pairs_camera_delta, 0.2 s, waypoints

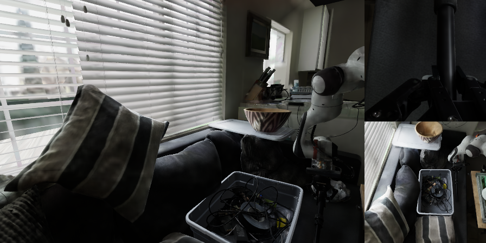R 720 426 918, -15 98 -16, -75 0 66, 25. Camera 392, -3 -98 -21

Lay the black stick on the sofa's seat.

position x=+0 y=+30 z=+6 rotation rx=-1.5 ry=+0.8 rz=-0.8 grip=-25
